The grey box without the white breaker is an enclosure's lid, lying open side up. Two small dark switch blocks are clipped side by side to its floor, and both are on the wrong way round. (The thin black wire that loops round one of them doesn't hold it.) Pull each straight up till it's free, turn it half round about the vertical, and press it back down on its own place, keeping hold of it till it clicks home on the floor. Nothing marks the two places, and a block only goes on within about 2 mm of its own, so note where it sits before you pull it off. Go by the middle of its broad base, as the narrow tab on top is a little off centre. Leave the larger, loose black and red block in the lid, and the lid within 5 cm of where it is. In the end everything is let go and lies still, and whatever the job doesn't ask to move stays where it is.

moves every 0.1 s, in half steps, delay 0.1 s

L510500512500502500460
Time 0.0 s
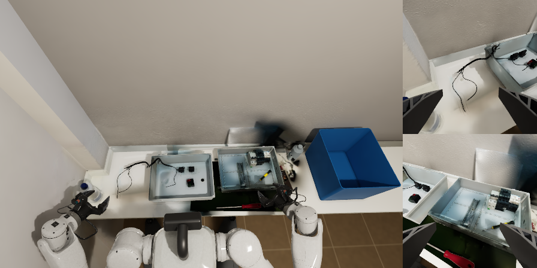C557 R586772343463558573590502544089e588740221 L384768334526557578594504466090e403773228

L519500522500506500460
L533498534500512500460e469478503
L541498544500514502478e459470505
L553506546493522503490
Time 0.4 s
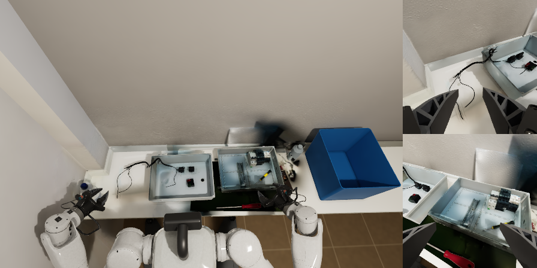C557 R586772343463558573590502544089e588740221 L388767340530556577592504461041e399771230

L564506552491526505500
L573504559488528508500
L583502561486532508500e415440566
L591502563486536512500e411422582
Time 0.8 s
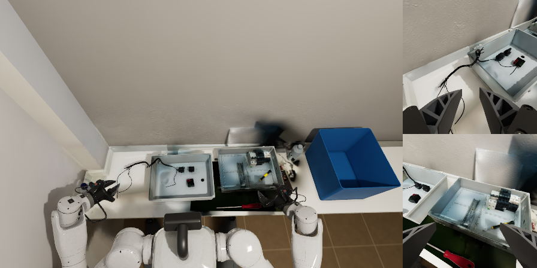C557 R586772343463558573590502544089e588740221 L402769351541563566583503445035e387764239

L595510559483538515500
L605510561482540519500
L609512562484540522500
L609514560483540526500
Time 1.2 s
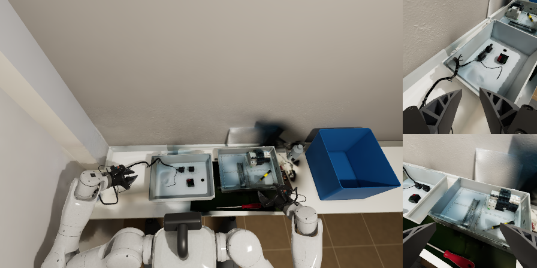C557 R586772343463558573590502544089e588740221 L423772363551573545565501424035e371743260

L598516556485536530500
L558518539487522526500e546296620
L581536537485528528500e580356644
L605544541483536529500
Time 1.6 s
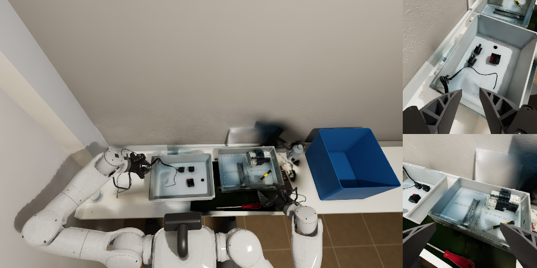C557 R586772343463558573590502544089e588740221 L440772373548583529548503412035e374702285

L610548542484538532500
L611548538487536530500
L604550534489532530500
L600550534493530529500
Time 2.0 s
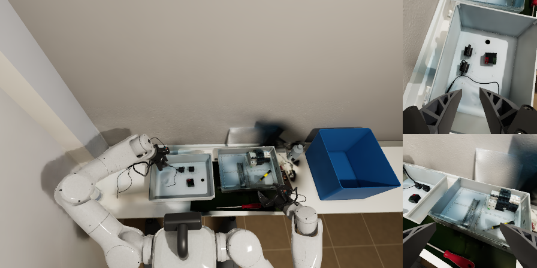C557 R586772343463558573590502544089e588740221 L461780382534593511525502403035e397688314

L589554528493526527500e621524584
L581554522493522527500e616536569
L570556518496516524500
L564556515496512522500
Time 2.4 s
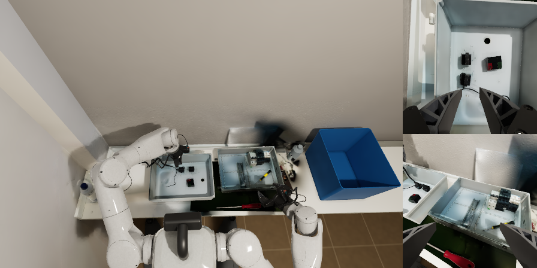C557 R586772343463558573590502544089e588740221 L478790389516599503508501400035e422692330

L549556511497506520500
L541558507499502516500
L528556505498502512500
L522552504498502510500
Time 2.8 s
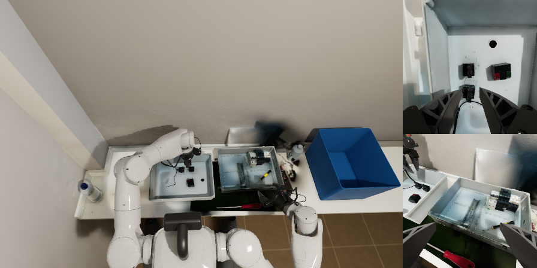C557 R586772343463558573590502544089e588740221 L487800392504600501505501400035e438699336

L514546500499500506500
L513542498
L506536499
L504530499
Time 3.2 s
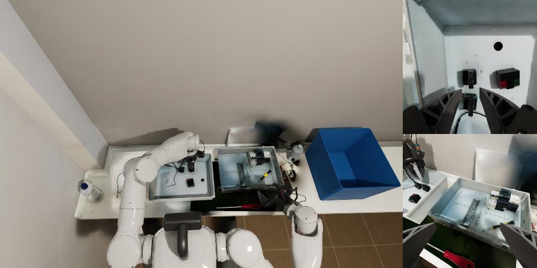C557 R586772343463558573590502544089e588740221 L490808392501600501504501400035e444705338

L500520498
L500514498e516502499
L500508500e514498498
hold
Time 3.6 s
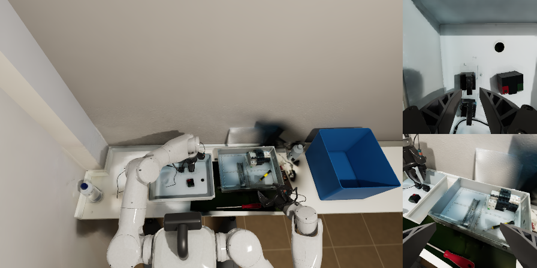C557 R586772343463558573590502544089e588740221 L490813392501600500505500400035e445708339

L499498504
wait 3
L500504500
L500512500
L500526500500498502500
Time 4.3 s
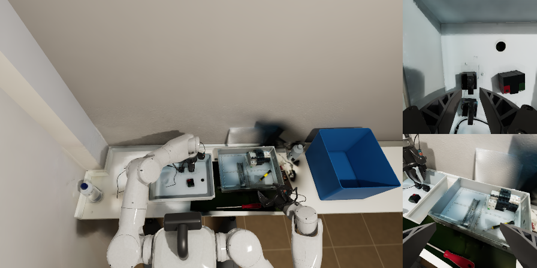C557 R586772343463558573590502544089e588740221 L490813392501600501504501400035e446708339

L498536498
L499538496
L498536498
L500530498
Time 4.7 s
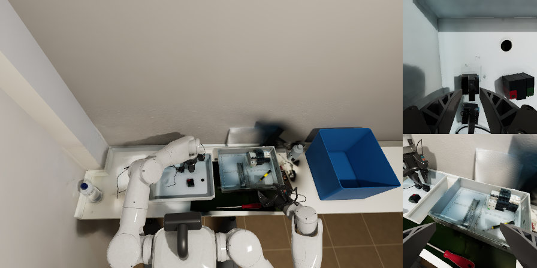C557 R586772343463558573590502544089e588740221 L490819393500600501505501400035e447712339

L501524496
L501514496e513502498
L500510498e514498498
L498502502500498500465
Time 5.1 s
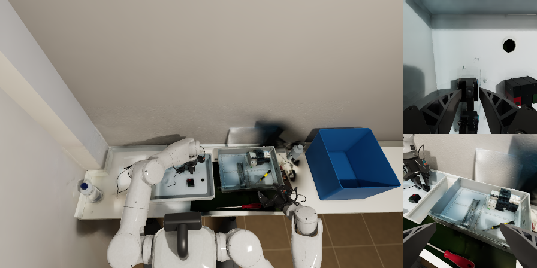C557 R586772343463558573590502544089e588740221 L490823392500600500505500400035e449714340

L500500502500498500465
L500500502500500500480
L500500500500500500492
L500500500500500500492
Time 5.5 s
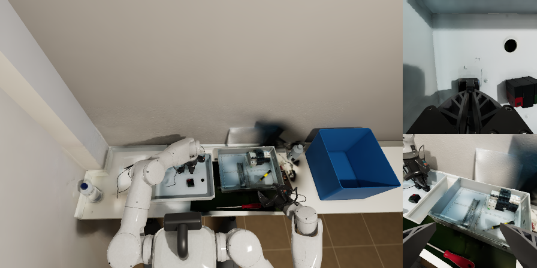C557 R586772343463558573590502544089e588740221 L490823392500600500506500400009e450714339

L500500500500500500492
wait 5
L500498500
L500494500
L500492500
L500488500
L500484500
L500474502
L500468500
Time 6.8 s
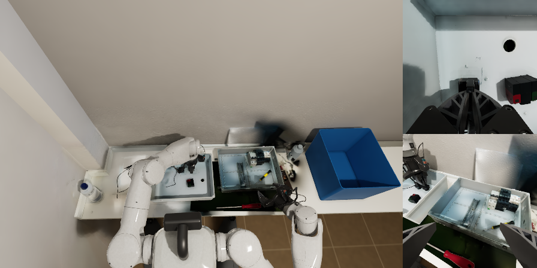C557 R586772343463558573590502544089e588740221 L490820392500600500505500400009e449712339

L500464500500508500492
L500466500500518500492
L500474502500542500492
L498482502500562500492
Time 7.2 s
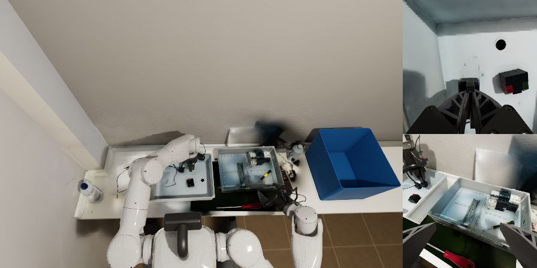C557 R586772343463558573590502544089e588740221 L490814392500600500494500400009e449707338

L496492499500582500492
L496498499500596502492
L496500499502604502493
L498500500502608500493
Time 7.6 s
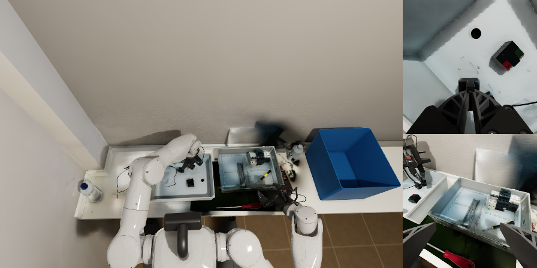C557 R586772343463558573590502544089e588740221 L490813392501600500434500425009e450705337

L494498499500606502493
L494500501500604502493e491504503
L498500502502598500493e485508505
L500502500500590500493
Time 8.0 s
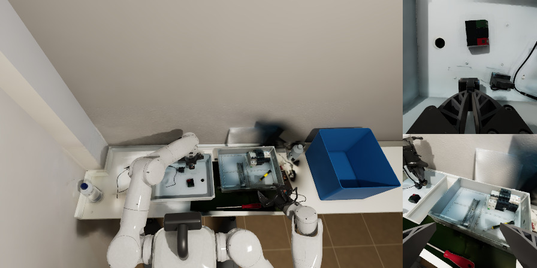C557 R586772343463558573590502544089e588740221 L489812393500600501400500496009e450705337

L501502496498584500493
L500502498498578500493
L500502498498574500493
L503504496498576500493
